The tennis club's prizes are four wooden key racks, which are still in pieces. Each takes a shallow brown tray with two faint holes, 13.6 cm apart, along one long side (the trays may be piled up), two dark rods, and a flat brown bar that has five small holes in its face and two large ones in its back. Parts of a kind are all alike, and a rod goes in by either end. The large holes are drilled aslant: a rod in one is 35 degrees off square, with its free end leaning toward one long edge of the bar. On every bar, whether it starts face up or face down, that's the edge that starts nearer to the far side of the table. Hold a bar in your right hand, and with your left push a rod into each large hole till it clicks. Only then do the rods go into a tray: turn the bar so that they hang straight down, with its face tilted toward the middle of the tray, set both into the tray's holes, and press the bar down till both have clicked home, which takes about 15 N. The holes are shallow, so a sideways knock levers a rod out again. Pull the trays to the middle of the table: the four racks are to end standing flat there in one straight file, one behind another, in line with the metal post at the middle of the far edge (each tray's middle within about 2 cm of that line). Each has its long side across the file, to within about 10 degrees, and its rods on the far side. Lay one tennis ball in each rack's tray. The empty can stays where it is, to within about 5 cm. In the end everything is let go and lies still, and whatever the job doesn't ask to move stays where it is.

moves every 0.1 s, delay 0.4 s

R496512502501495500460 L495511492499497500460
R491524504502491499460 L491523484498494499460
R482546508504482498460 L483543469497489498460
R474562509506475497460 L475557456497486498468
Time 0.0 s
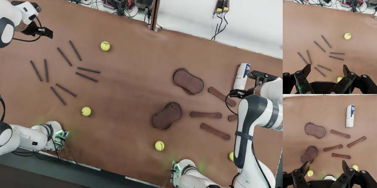C587 R623734260499600496597500474085e591694152 L374739339505600503599496487086e337694225

R468573506507470495473 L470566444496483497483
R465578502508468494485 L469569436496482496492
R466578498508467492500 L470570433497481495500
R468577497507467491500 L471570433497481495500
R470575498507467490500 L471570434497481495500
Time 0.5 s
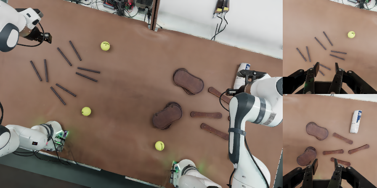C587 R620745265500600499599500488044e590693152 L371749336504600500600497495045e336693221

R471574500507467490500 L472569436497481496500
R471574503506467489500 L473569438497480496500
R471574504506467489500 L473568440497480496500
R471575508505467489500 L474568441497480496500
R471577512505467489500 L474567442497480497500
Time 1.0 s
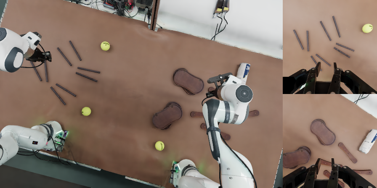C587 R606779271505599509594492532030e586692147 L358779314506600493598496520037e330691203

R472578514504469489500 L474566442497480497500
R473579515503471489500 L475566443497481498500
R477571513502476491500 L476566446497481498500
R480563512502481494500 L477566449497482498500
R487546510502488496500 L481561458498484498500
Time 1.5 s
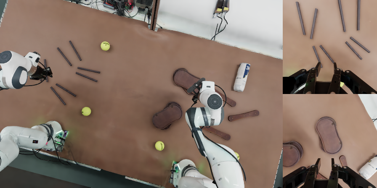C587 R595808273512597520572477566030e586694152 L347807294509599488591497542037e328691193

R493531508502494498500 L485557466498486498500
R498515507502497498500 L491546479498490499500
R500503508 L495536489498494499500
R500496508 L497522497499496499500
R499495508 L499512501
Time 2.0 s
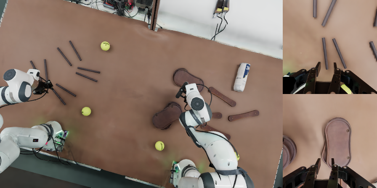C587 R588834275515596525549471582030e587699168 L338832275512598485580500560037e328691192

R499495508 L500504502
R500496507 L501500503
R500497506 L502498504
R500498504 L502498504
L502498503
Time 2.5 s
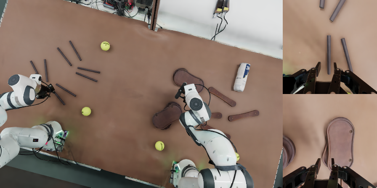C587 R587837276515595526547470583030e587701171 L336844270512598483576502565037e329691201

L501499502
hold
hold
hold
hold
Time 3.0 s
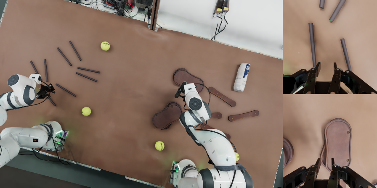C587 R587836277516595527547468583030e587701171 L336844270514598484575500566037e328691202

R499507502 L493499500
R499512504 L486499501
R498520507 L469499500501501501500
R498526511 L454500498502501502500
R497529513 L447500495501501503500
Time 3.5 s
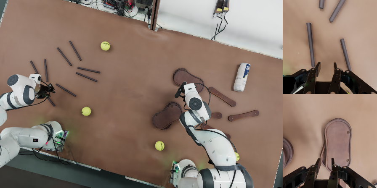C587 R587836277516595527547468583030e587701171 L336844271514598484575500566037e328691202

R497529514 L446500492501501504500
R497526513 L457499492501501504500
R498522512 L467499493500501504500
R499517510 L479499494500502504500
R499513509 L486499495500502503500
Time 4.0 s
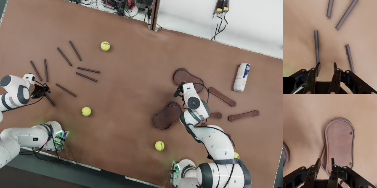C587 R587843279516595527547468583030e587704177 L325844271515598486575497566037e327691201

R499510508 L489498496500502503500
R499508507 L490498496500502503500
R499506505 L490498496500502503500
R499505505 L491498496500502503500
R500504504 L492498497
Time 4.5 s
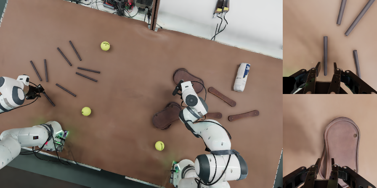C587 R586851282516595527547469583030e587709183 L318844270515598487575498566037e327691201

R500503503 L495498498
R500501503 L499499498
R500500502 L501499498
L502500498
L502500497
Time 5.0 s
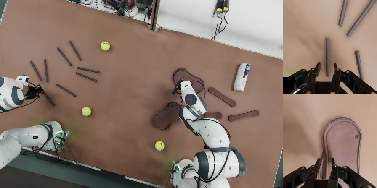C587 R586853283516595527547469583030e586711186 L315844269513598487576499565037e327691201

L502501497
L502500498
hold
hold
hold
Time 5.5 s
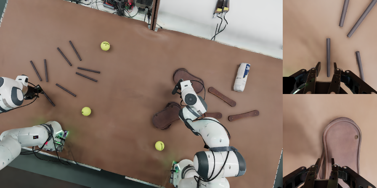C587 R586854284516595527547469583030e586712186 L315843269512598487576499565037e327691200

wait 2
R500500500500500500470 L501505500
R500500500500500500470 L502511499
R498488500500500500470 L502520498
R496476501500500500484 L502528499
R477460505500498500491 L503533499
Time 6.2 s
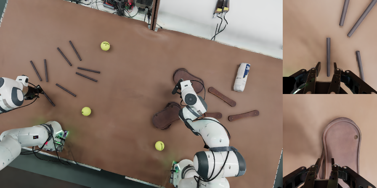C587 R586854284516595527547469583030e586712186 L315843269512598487576499565037e327691199

R459444508499497500491 L504536500
R437447510499495500491 L503535501
R423457511498494500491 L501533501
R416475511498493500491 L499529501
R413491512498494500491 L497525502
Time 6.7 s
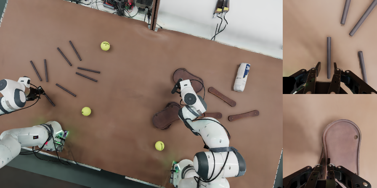C587 R584852285515595528547468582009e586711186 L316847267511599488576500565037e326691202

R412500515498494500491 L496521504
R412507519498494500491 L496518505
R413509523498494500491 L495516505
R413509526498495500491 L495514505
R415508527498495500491 L495513505
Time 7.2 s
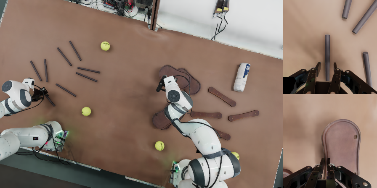C587 R553839291513594530539467586009e578710183 L318856266512598487576499565037e326692216

R416508527499495500491 L495513505
R423512525499495500491 L496512505
R430517523499496500491 L496511505
R445524519498497500491 L496510505
R457529517 L495510505
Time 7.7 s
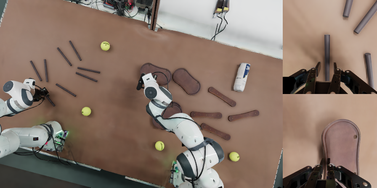C587 R520844296511595531531468589009e566720191 L318858266512598487576499565037e326693220

R474527514 L495509505
R486523512 L496509503
R495511510 L496508500
R499500508 L497506499
R501498504 L498503499
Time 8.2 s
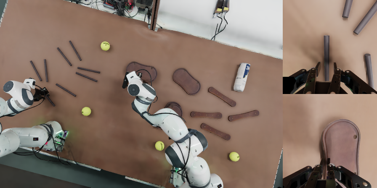C587 R496853301509595531525468591009e555735198 L318859266512598488576499565037e327693222

R502498502
R502498501 L501498500
R502498501 L501497499
R501498501 L501497499
R501498500 L502497499
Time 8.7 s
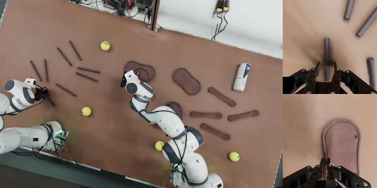C587 R494858303508595531526468591009e553741200 L317862267512598486576500565037e327694227

R499498500 L502497499
R499498499 L502497499
R499498499 L502497499
L502497499
L502497499
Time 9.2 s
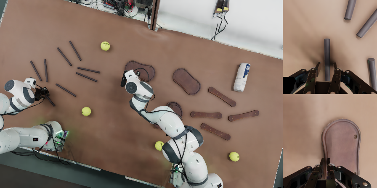C587 R494858304510595530526468591008e553742200 L316862267512598486576500565037e327694227

L502498498
L502499498
L501499498
hold
hold
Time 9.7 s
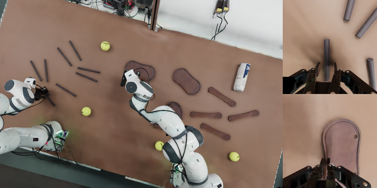C587 R494858304510595530527469591008e553742201 L317861267512598487576500565037e327694227

hold
hold
R500499499500499500516
R500499499500499500516
R500499499500499501516
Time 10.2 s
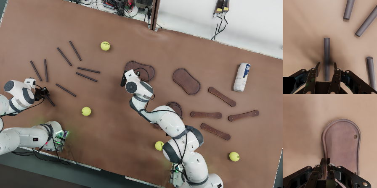C587 R494858304509595530526469591008e553742201 L317861267512598487576499565037e327694226

R500500499500500501509
hold
R500501498
R500502497
R500502497
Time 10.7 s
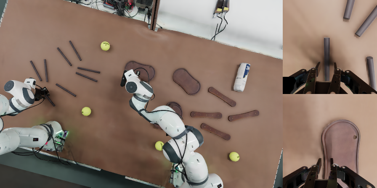C587 R494857304509595530525469592024e553742201 L317861267512598487576499565037e327694226

R501502497
R501502497
R501501498
R503490496500501500500
R505479494500503500500
R522467484500512503500
R540458474500522506500
R561463464500533508537
R575470457499540509538
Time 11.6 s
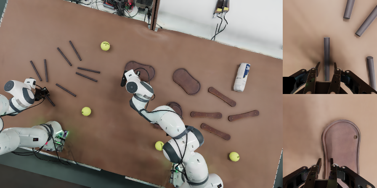C587 R494858304508595530526469592024e554742201 L317861267512598487576499565037e327694226

R583481453500544509537
R585488452500546508526
R583492452501547507515
R580493452501548507500
R578492454502548507500
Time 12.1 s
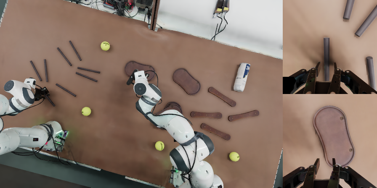C587 R509847297508596526556474578041e561726194 L317861267512598487576499565037e327694226

R577491456502548506500
R576490457503548506500
R576490458503547506500
R575489459503546507500
R575489460503545508500
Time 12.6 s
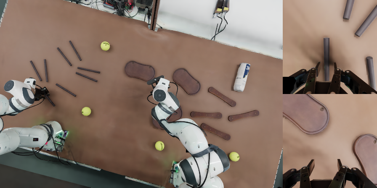C587 R537846282512597520591481538062e569712184 L317861267512598487576499565037e327694226

R575488461503545508500
R575488461503544508500
R575488461503543508500
R574488462502543509500
R574488463502543509500
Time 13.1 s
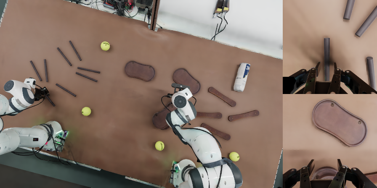C587 R570845265514598512596489474062e578702173 L317861267512598487576499565037e327694225

R574488464501542509500
R574488465500542508500
R574488466499542507500
R572491466498542506500
R569494467497542505500
